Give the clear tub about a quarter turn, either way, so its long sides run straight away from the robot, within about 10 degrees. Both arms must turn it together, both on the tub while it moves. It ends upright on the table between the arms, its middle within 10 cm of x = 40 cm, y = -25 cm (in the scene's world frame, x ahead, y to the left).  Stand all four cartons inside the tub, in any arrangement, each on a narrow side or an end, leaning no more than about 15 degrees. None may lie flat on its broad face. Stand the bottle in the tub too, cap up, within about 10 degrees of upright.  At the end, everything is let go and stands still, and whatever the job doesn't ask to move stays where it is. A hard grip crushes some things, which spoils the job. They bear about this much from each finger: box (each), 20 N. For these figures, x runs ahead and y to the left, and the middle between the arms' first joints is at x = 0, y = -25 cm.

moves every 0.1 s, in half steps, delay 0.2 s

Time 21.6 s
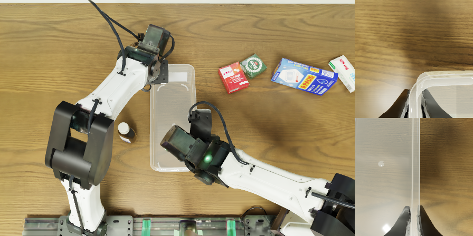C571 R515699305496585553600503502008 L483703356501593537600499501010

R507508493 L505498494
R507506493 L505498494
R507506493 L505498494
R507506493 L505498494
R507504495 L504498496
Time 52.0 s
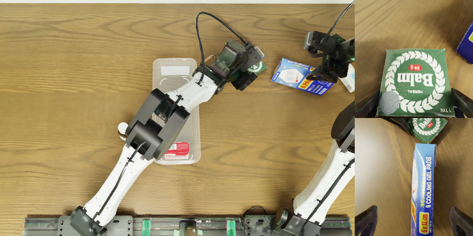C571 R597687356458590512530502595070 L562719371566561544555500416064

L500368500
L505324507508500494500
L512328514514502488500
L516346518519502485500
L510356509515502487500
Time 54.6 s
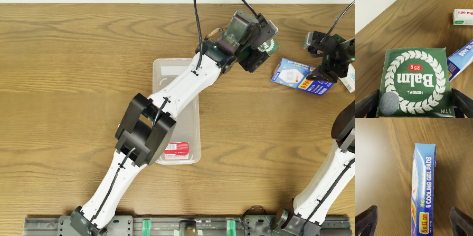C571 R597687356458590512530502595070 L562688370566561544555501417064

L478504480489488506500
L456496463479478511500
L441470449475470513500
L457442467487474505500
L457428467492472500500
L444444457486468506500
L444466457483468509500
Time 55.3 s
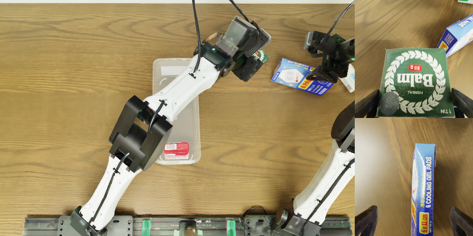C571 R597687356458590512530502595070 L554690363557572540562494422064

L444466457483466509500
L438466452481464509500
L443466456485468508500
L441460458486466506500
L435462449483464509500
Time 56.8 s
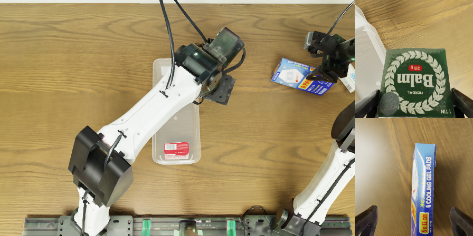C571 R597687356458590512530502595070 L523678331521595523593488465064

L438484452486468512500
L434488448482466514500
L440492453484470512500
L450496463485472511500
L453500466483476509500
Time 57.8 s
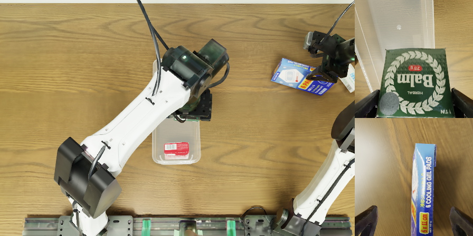C571 R597687356458590512530502595070 L507677314504600502600497492064

L472508486487488505500
L472512486487488505500
L474516484486488506500
L477516484486490506500
L480514490489490506500
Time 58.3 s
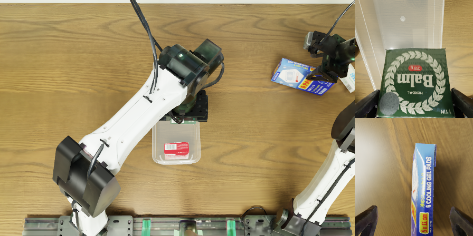C571 R597687356458590512530502595070 L505678312503600496600497496064

L481514494492492506500
L481514494493492507500
L483514492493492507500
L481514494493492507500
L486510495496494507500
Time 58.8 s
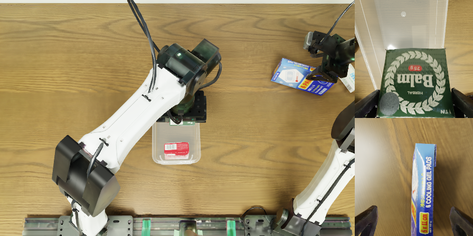C571 R597687356458590512530502595070 L505678311504600493600496497064

L490508499499496504500
L496506499
L497504500
hold
hold
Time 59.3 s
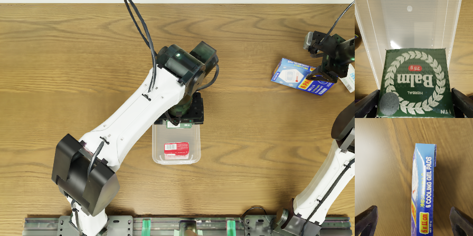C571 R597687356458590512530502595070 L503679310501600491600499501064

L496512502496500502500
L493522499490498502500
L490544496480498501500
L490560493472498499500
L497570492466500496500
L505570491463504493500
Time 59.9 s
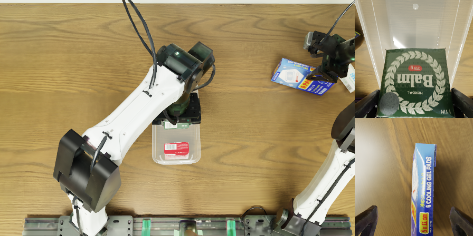C571 R597687356458590512530502595070 L501684310499599485600501504064

L511570488461506492500
L515568489463506491500
L514558491467506489500
L515546495471504487500
L517532499478504486500
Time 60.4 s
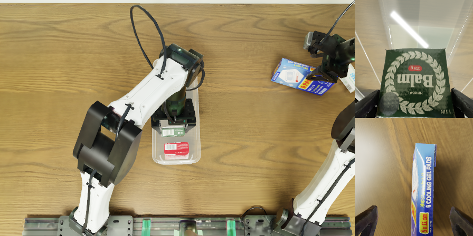C571 R597687356458590512530502595070 L499700309498592461600505505064

L518524501482504487500
L516518501487504488500
L514516502490502491500
L510510504494502492500
L510502504495502493500
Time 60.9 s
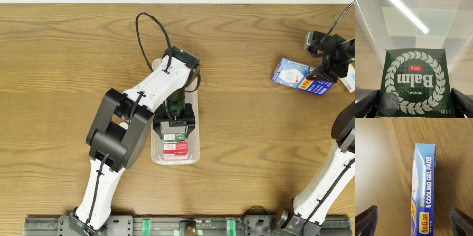C571 R597687356458590512530502595070 L499707307500585448600503504064

L512496505498502493500
L510496507498502493500
L510496507500502492500
L512498505500502492500
L510498504500502494505
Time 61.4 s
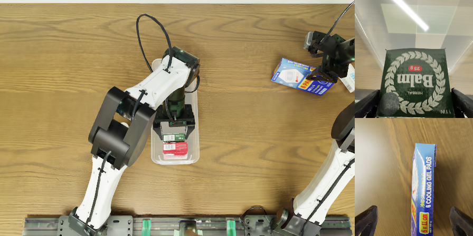C571 R597687356458590512530502595070 L499708307500584446600502504064

L507498501498502496505
hold
hold
hold
hold
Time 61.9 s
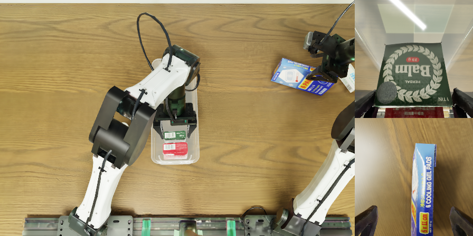C571 R597687356458590512530502595070 L501708308502584445600499503068

L500484503510500501500
L499468504517500502500
L499440507531498501500
L499412510544498502500
L496390510554498503500
L495388506555498504500
L482404502553492510500
L469420502549484515500
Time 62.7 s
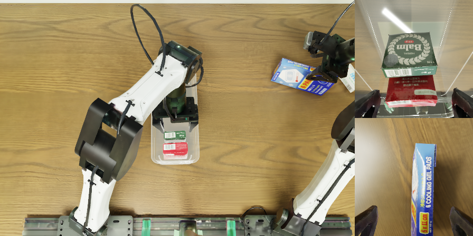C571 R597687356458590512530502595070 L502696310505593463600496502068

L453438501546474518500
L445450501545466519500
L438460500542462519500
L435466500539458519500
L432474501538456518500
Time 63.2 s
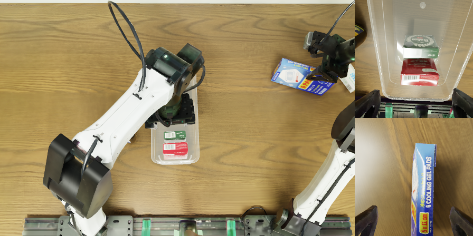C571 R597687356458590512530502595070 L496683310501599490599500512068

L431478502538454518500
L426480501538454518500
L425482502538452518500
L425484502538452518500
L424486504538452518500
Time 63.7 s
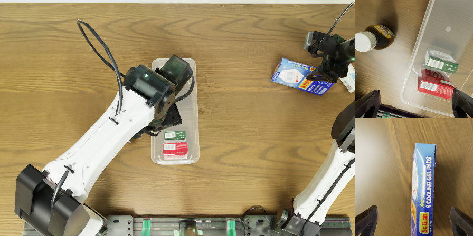C571 R597687356458590512530502595070 L486680309492599508593504536068

L422492505536452517500
L425496508535456515500
L434498508530462514500
L445502507525470512500
L456504506522476509500
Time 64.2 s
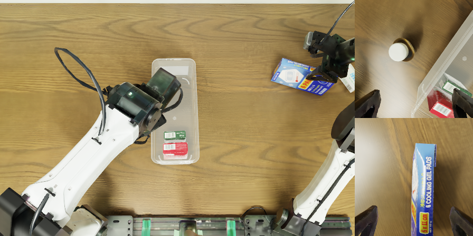C571 R597687356458590512530502595070 L475680309481596521581504558068

L462504506517482508500
L466502505516484506500
L469502504516486506500
L469502504516488506500
L470502503516488506500
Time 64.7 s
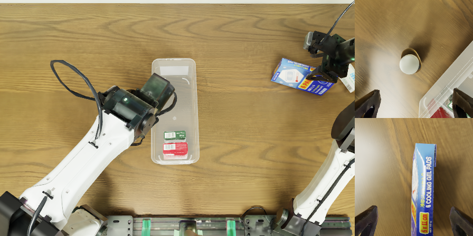C571 R597687356458590512530502595070 L470683309475594524575503566068

L473496503514490505500
L477492501512490505500
L479490502512492505500
L482490502512492505500
L482490502512494505500
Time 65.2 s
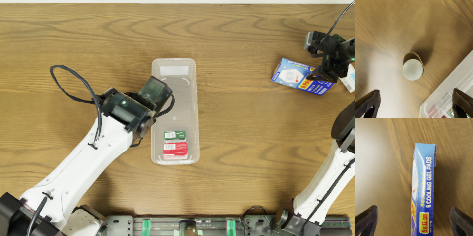C571 R597687356458590512530502595070 L468685310474593525573502568068

L482490502510494504500
L486492501509494502500
L490494502506496503500
L496498502
hold
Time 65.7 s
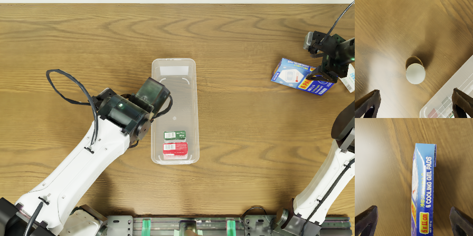C571 R597687356458590512530502595070 L467684310472592528571500570068

hold
hold
hold
L499514501500496500500
L497528506500492500500
L493546507499486499500
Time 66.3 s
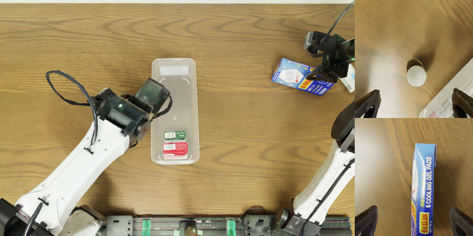C571 R597687356458590512530502595070 L466684310471591529571500571068

L490558508497484500500
L489564503494488503500
L489562501493494505500
L490550502494496503500
L490544502493498505500
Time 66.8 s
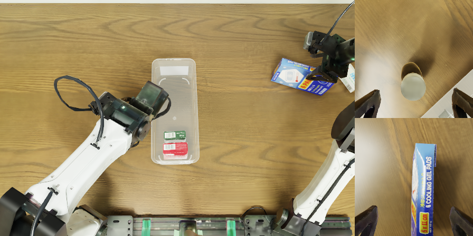C571 R597687356458590512530502595070 L465692312471591530565496576068

L493530499493500505500
L496520496493500505500
L497512497494500503500
L499512499
L499512499
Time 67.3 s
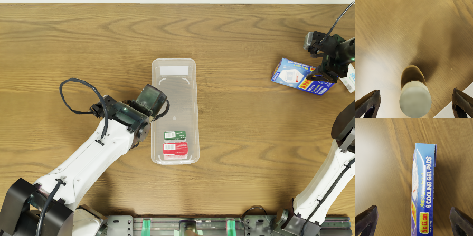C571 R597687356458590512530502595070 L464697313470591529564497577068

L499512499
L499508499
L499504499
L500502500499502499460
L500500500500502500460
L500500500500502500476
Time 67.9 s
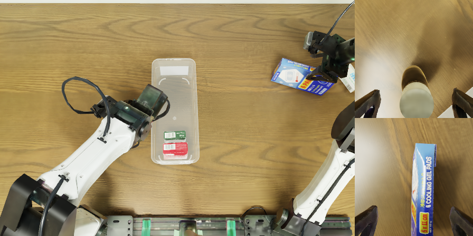C571 R597687356458590512530502595070 L464698313469591527564499577058

L501500499499502499494
L501502499497502500495
L501500499499502499495
L501486499499502499505
L501470499
L501440501
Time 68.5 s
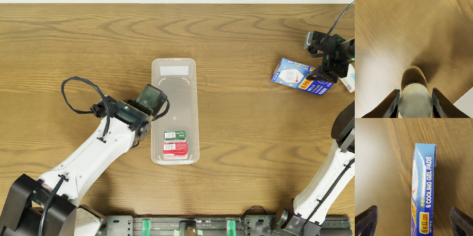C571 R597687356458590512530502595070 L464698313469591527564499577029

L508410510506500497500
L512376522512500492500
L512354522515500492500
L512358519517500491500
L511372518517500491500
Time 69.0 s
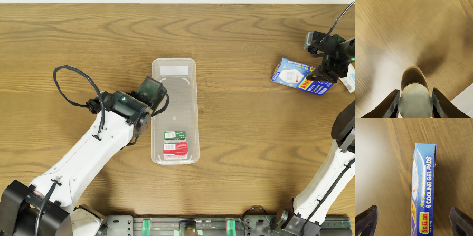C571 R597687356458590512530502595070 L463685310466592521564507576029

L508416512514500494500
L506450511511500494500
L503470506508500497500
L502474504508500497500
L503474506510500495500
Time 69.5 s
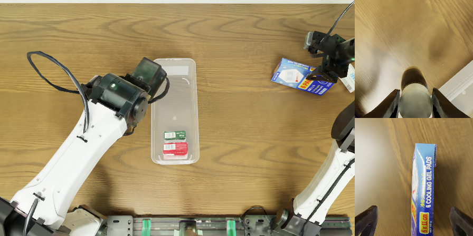C571 R597687356458590512530502595070 L464672312467591524564503577029

L502474507510500495500
L503476506508500497500
L500482503506500497500
L500490500
L499496499
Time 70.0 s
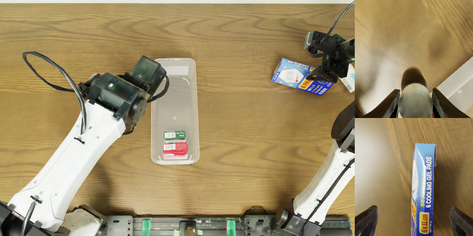C571 R597687356458590512530502595070 L464670313469591526564500577029

hold
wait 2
L508496510500506500500
L516492518500514500500
L531488531499526501500
L544492540494538503500
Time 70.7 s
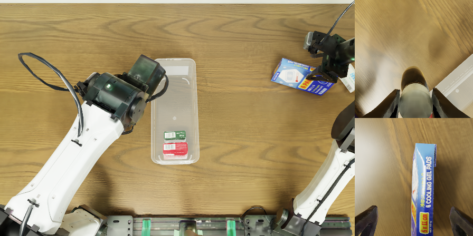C571 R597687356458590512530502595070 L465668313470591528565498576029

L558496550493546505500
L563500552492552503500
L569498552492554503500
L570498550492556503500
L573500550492558503500
